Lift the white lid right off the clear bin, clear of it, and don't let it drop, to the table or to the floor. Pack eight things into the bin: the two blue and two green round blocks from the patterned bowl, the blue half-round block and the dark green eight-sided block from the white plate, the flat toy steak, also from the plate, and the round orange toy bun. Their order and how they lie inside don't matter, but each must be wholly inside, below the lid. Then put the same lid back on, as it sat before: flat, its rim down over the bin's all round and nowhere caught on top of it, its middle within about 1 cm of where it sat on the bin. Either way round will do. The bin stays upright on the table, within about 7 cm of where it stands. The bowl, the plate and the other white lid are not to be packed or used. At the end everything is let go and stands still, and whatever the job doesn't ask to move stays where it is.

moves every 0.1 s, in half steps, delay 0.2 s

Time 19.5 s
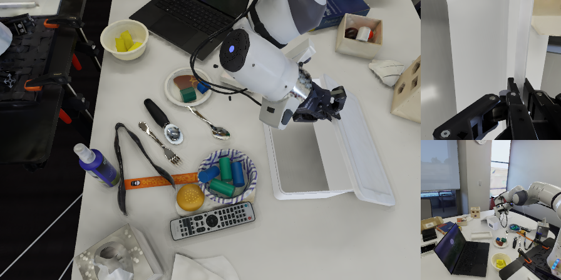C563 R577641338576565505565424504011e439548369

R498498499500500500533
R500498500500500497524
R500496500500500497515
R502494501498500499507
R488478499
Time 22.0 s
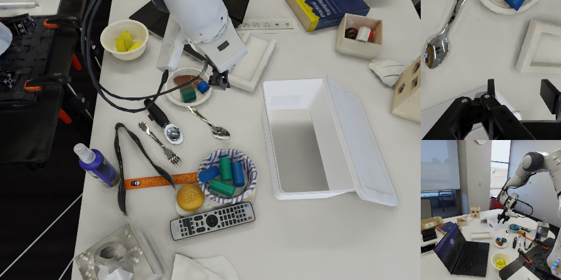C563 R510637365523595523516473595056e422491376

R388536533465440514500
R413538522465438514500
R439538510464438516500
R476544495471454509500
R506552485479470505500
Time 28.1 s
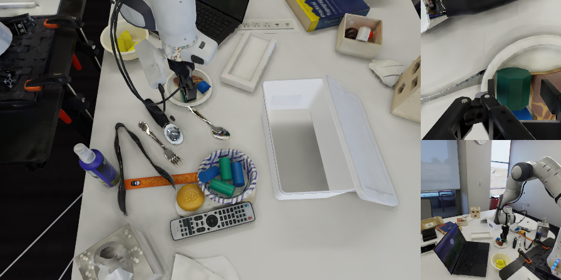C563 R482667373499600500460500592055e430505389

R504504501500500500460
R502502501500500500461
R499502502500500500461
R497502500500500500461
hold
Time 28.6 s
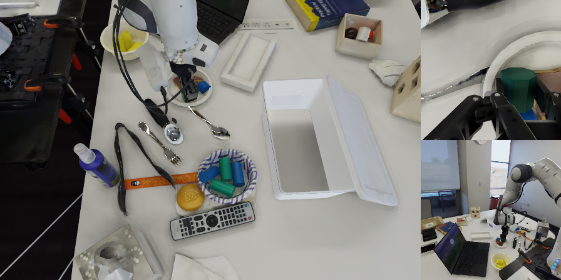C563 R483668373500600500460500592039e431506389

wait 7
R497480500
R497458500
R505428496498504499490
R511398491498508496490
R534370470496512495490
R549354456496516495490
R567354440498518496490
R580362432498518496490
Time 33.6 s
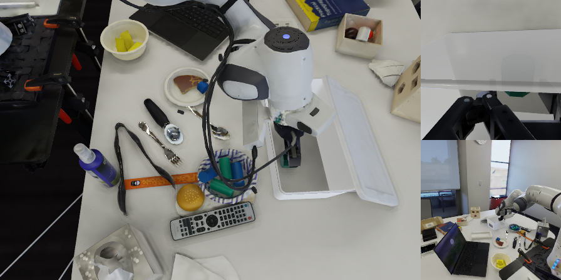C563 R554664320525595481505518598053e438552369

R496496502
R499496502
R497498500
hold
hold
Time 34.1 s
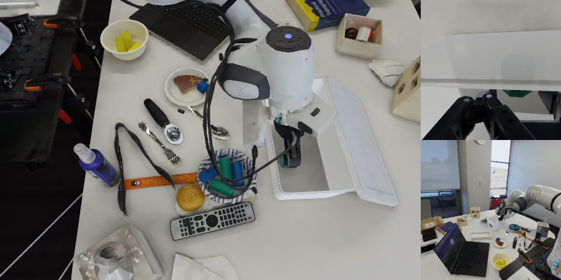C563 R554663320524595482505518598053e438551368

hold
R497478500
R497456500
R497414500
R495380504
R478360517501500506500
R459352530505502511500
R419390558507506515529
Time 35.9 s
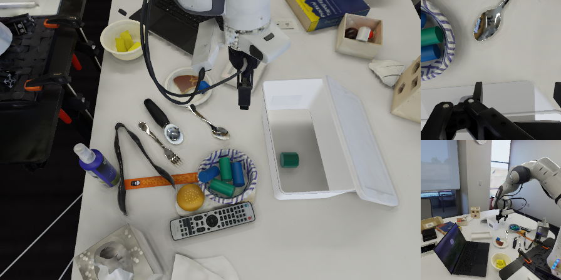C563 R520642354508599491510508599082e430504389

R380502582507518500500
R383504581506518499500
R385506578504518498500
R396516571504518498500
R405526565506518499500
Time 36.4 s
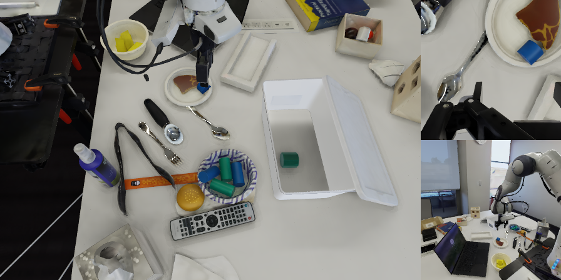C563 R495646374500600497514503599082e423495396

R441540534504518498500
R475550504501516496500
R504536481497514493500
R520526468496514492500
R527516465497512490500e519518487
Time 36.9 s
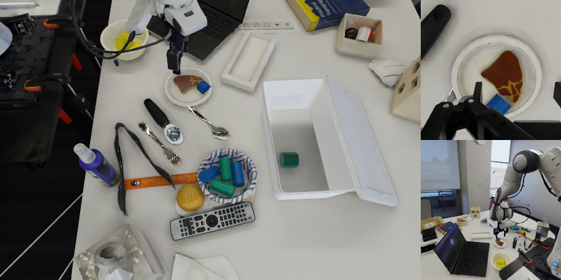C563 R478653389495600501517500598082e420493400

R532510469497512490500e515514486
R531508470497512490500
R531506470496510492500
R525506476497508493500
R519508484498506496500
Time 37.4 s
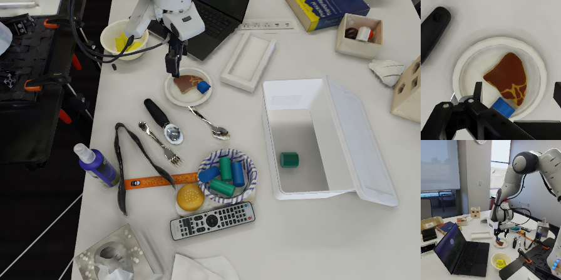C563 R478655387497600501520500598082e421494398

R513508492
R506506499
R503502502
hold
R499498502
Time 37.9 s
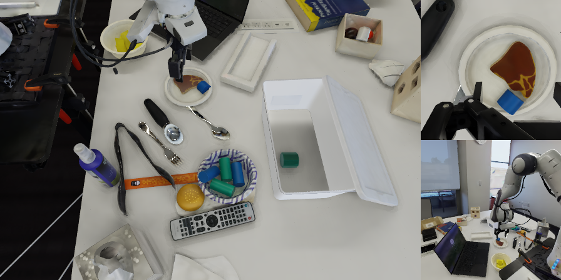C563 R481656384499600500523500597082e423496398

R498496503
R498498503
R498498503
R496496502
R497496500
R497496500
R497496500
R498498499
R497498498
R497498498
R497498498
R497498498
R496518499500490500500
R494540501500482500500
R494558501500480500500
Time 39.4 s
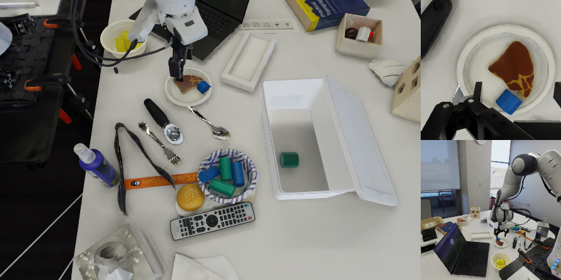C563 R481656385499600500523500597082e423496398

R496570499500482500500
R504560498501488498500
R511556498501492498500
R516552499
R516546502
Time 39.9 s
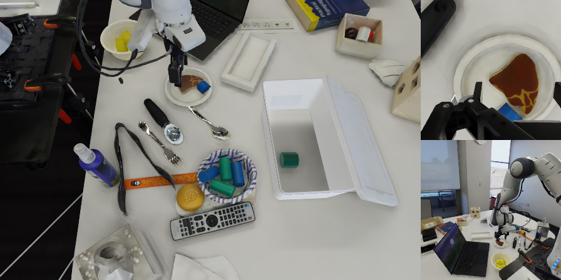C563 R478663385498600499514501599082e426500397

R516544502
R515540503
R513538502
R513536502
R513534502
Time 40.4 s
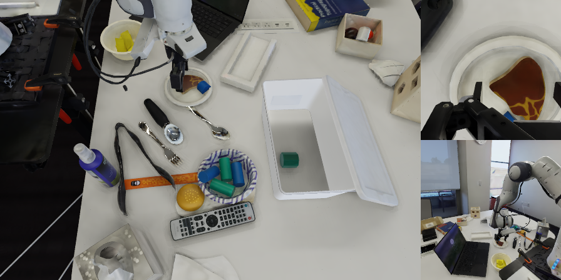C563 R478669385498600499513501599082e429505397

R513530502
R513528502
R513522502
R513518502
R512514501
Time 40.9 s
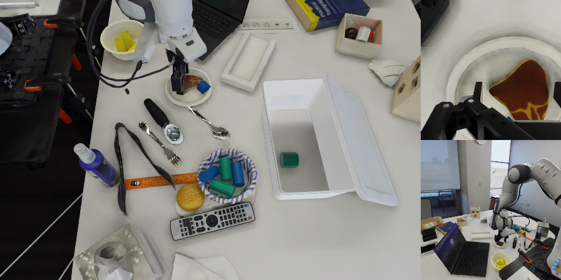C563 R479672385498600499512502599082e430508397

R510512503
R510512503
R510512503
R510512503
R509512501
R506510499501500498460
R503506500501500498460
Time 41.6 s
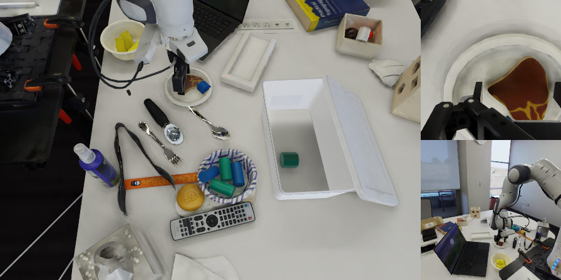C563 R480672385499600499512501599082e431508396

R502504501500500500460
R499500502500500500460
R499500502500500500460
R497500500500500500460
hold
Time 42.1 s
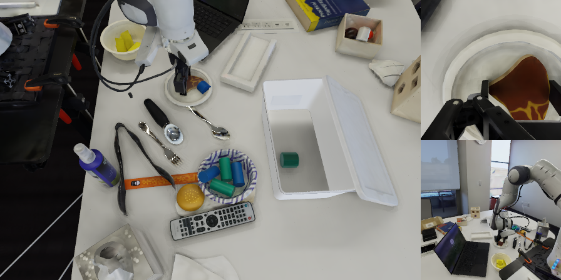C563 R480673385499600500512500599069e431509395

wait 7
R495488504
R491474506
R489462509
R486448510
R491426506497496500490
R496406502497494498490
R520380485494488498490
R539362469494486498490
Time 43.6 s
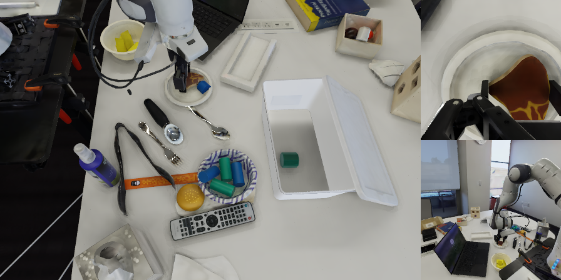C563 R481670386501600500511500599069e430506395

R561354453494484501490
R575354443496484502490
R584362437496482502490
R592370436494482501490
R598378435494482501490
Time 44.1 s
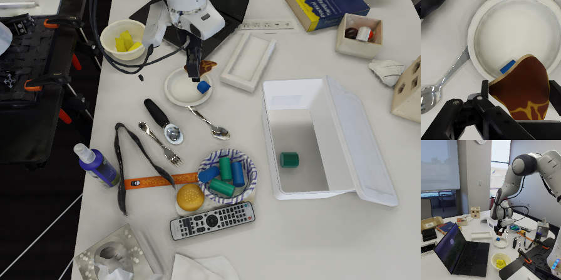C563 R493649379505600497503503600069e423495396

R602384436494482501490
R609392433494482501490
R613398428493482500490
R621412419493480500490
R628426414490480500490
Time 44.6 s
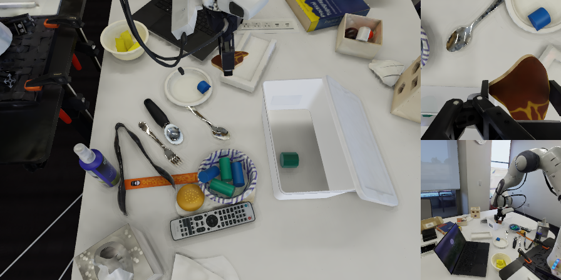C563 R513630367509599495493506600069e421491392

R637456408490480500490
R642480407487480501490e567592447
R645518410487478501490
R645546414488478499490
R619590430488478499490
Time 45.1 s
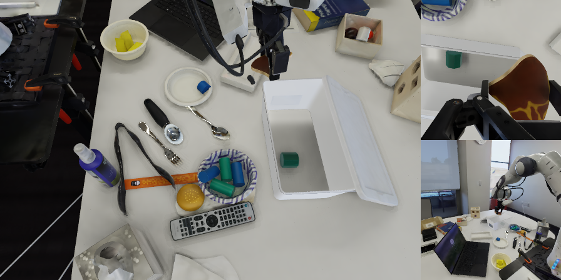C563 R536618352514599493481509598069e426498384

R594624447488478499490
R561648473490482500490
R543654489492488501490
R533636494493492500490
R530614496494494498490
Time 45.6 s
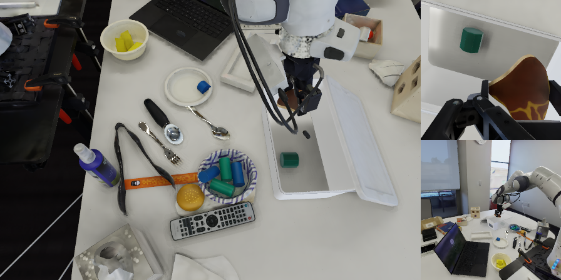C563 R551638342516598492471512595069e437521375

R530588496492496497490
R528572495495498497490
R527556497495498497490
R525546496
R524534497
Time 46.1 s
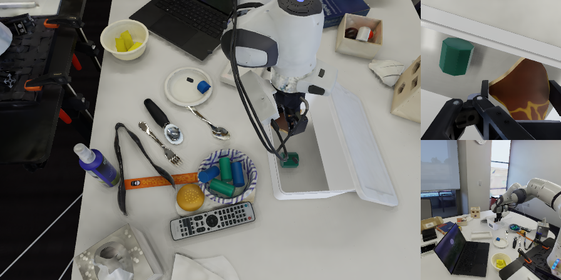C563 R551660342516598492468513594069e439541373

R521524498
R519514501
R518508503
R515504503496502499516
R513502502494502501516
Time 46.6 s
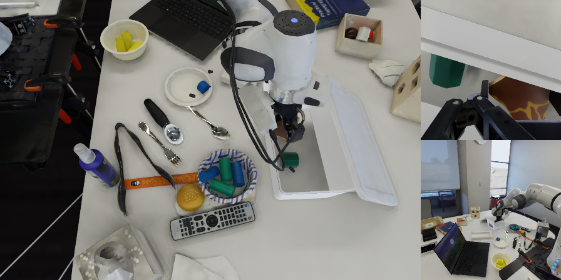C563 R553668341517598492467514594069e439551371

R510498503494502501516
R509494501494502501511
R507492500
R507490500
R507490500
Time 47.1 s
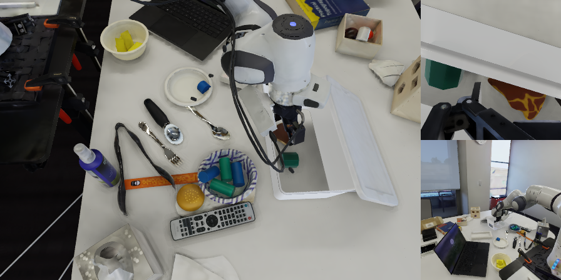C563 R553670341518598492468514594084e438554371

R504492501
hold
hold
hold
hold
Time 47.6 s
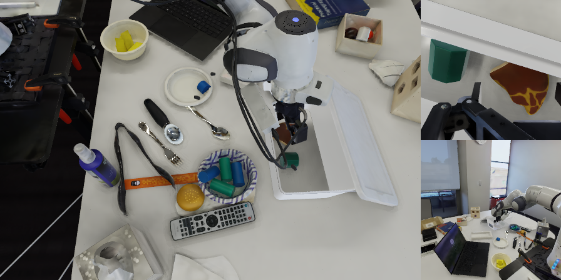C563 R555668341518598490469515594084e438554371

hold
hold
hold
hold
hold
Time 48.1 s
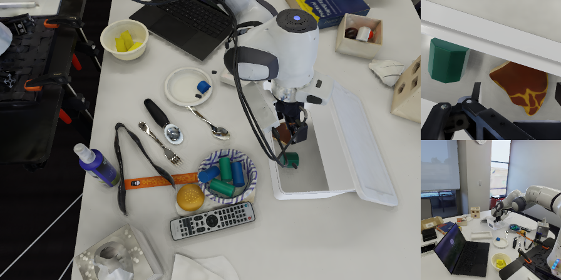C563 R554669341517598489468516594084e438554371

hold
R500478500
R500454500
R499410502
R495374504
R487344505502498504500
R476330510503496507500
R439344530499490509500
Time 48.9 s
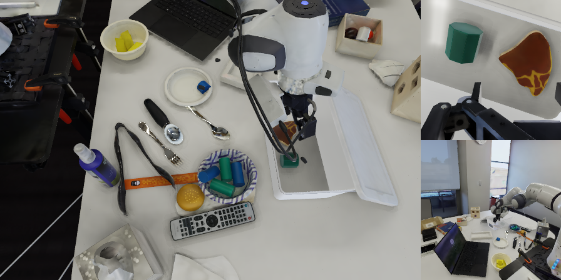C563 R558658340520597488469518593084e439547372

R407364551496486512500
R365418578493482513461
R338460596495482511461
R322496604494482508464
R309520602494482508474
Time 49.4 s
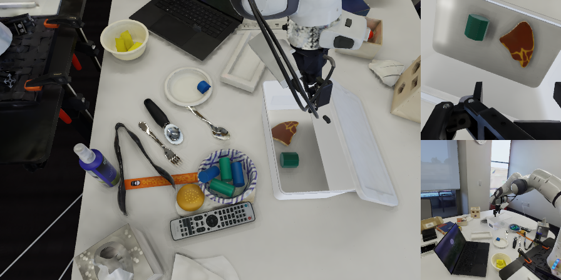C563 R554633346518597485465520591077e437522379

R310524598494484505484
R317518595494484505492
R324510595493486503500e433402553
R330506597494486501500e433410553
R334504598497486500500
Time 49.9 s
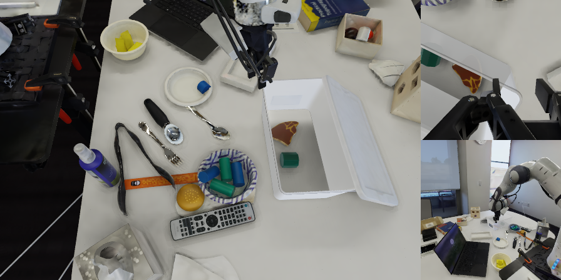C563 R527640364514597482456523587045e429505393

R337506598497488500500
R347516590497486500500
R358526583494486501500
R398538550496488499500
R439544520498490499500
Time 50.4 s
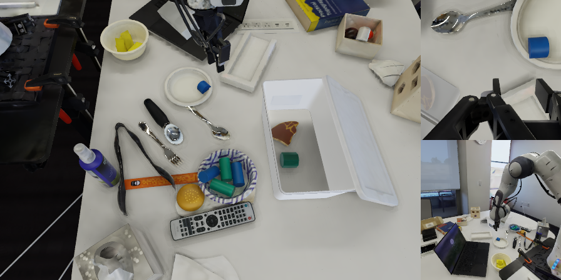C563 R502646381513597478449525582045e421497404

R474532499500492497500
R491518491501496496500
R497506498502496497500
R499500504503496495500
R501496506503496495500
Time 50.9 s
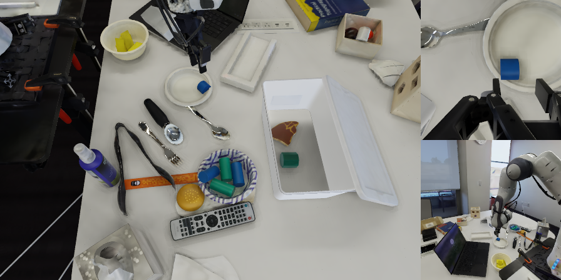C563 R492653385512596476446527580045e420499411

R501496506503496495500
R497498505
R492500504
R491500506
R494498505
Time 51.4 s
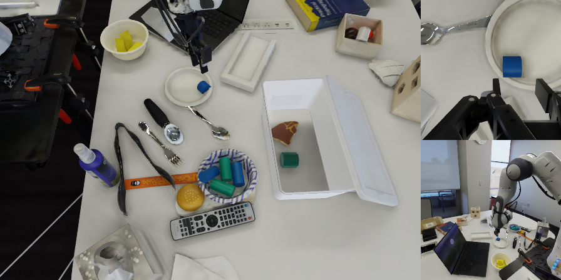C563 R493653385515596476446528579045e420499410

R495496504
R498494503
R499494502
R499494502
R498494499
R498496499
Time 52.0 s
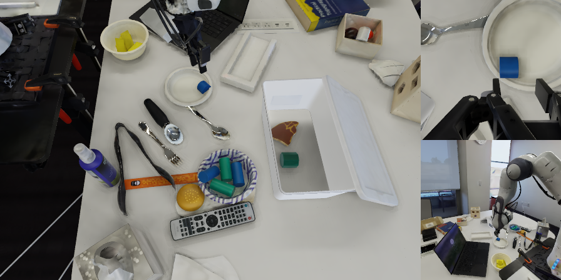C563 R492653385515596477445527579045e420499410

hold
hold
hold
hold
R502522494504498505500
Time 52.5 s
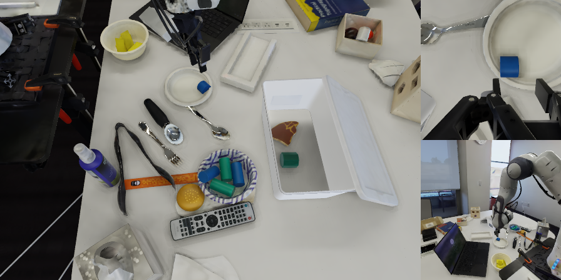C563 R492652385515596478445527579045e420499409

R507542487509494509500
R514556480511494508500
R522564476510494507500
R524554480505496503500
R523558489
R521558498
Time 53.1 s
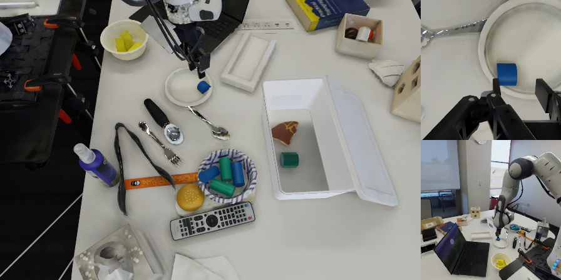C563 R491657383511598484442520579045e424500401

R519556501
R520554500
R521550495
R520548492
R519546494
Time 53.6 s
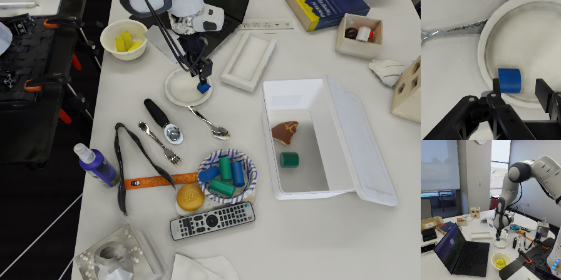C563 R492663382510598485440518578045e428504399

R517544493
R516540494
R515536496
R515530496
R514526498
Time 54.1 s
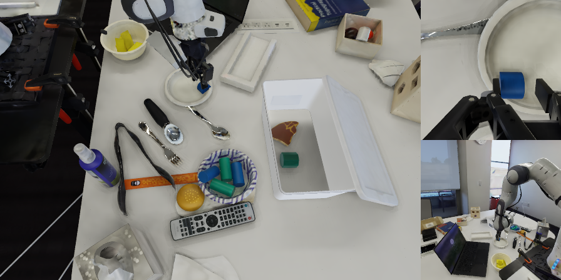C563 R492666382510598484441518578045e429508399

R514524498
R514522498
R511520498
R508516499
R506510499
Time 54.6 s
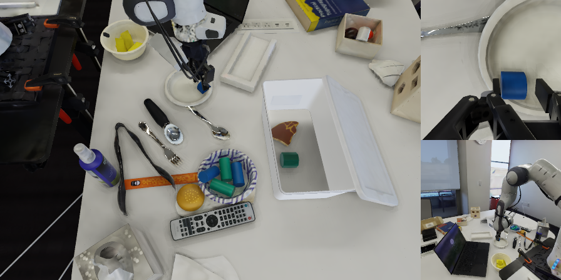C563 R493668382510598484440519578045e430509399

hold
R501496498500504500460
R498494499500504500460
R498494499500502500460
R497494498500502500467
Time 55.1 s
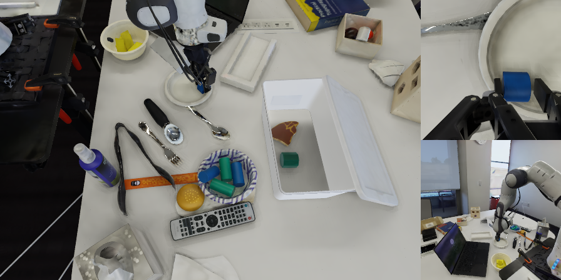C563 R495670381511598484440520578037e431512399

R497494498500502500471
R496494499500502500471
R496494499500500500471
R496494499
R496494499
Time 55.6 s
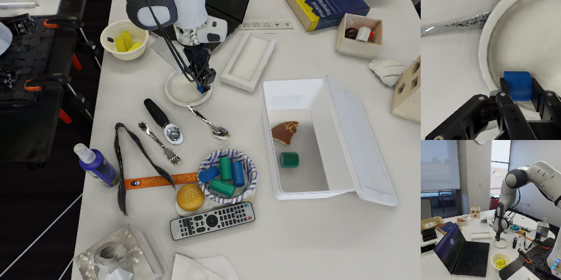C563 R495670381511598484441520578029e431512399

R496494499
R496494499
R494496501
R494496501
R496498499
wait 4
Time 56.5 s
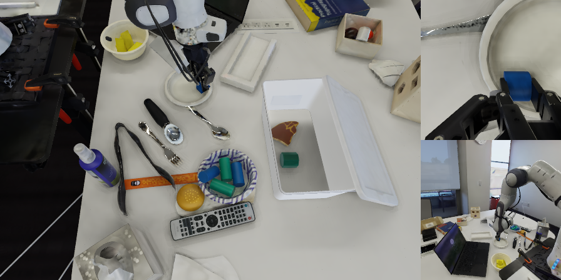C563 R494669381511598484441519579029e431511399

hold
R500480503
R499460504
R500436503502506501490
R503418500502510501490
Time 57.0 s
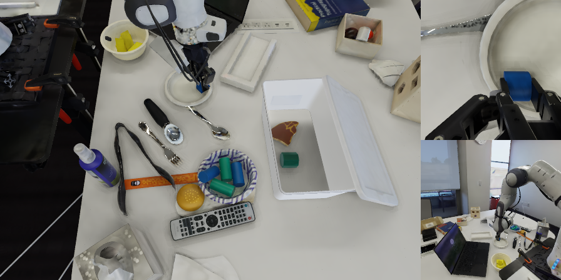C563 R494669381512598484441520578029e430510399

R525402479505516503490
R545392461507520505490
R570394440507522505490
R589402426508522503490
R605414418509522504490
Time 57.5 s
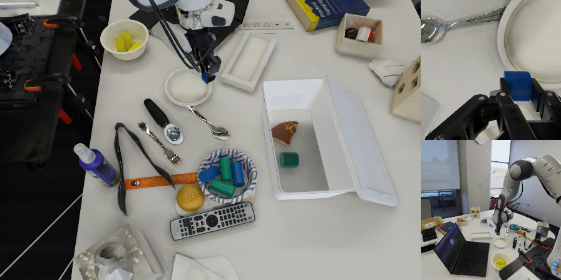C563 R500654379512598485447519583029e426501396

R614424416509522504490
R620430418509524504490
R623434423510524503490
R625436427510522503490
R627442426510522503490
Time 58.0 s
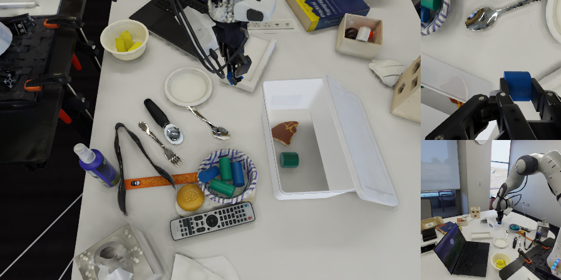C563 R518635362511599488460515590029e425495386

R633460420510524503490
R638478417510528503490
R625542427512532501490
R610600439512536501490
R577654464512534501490
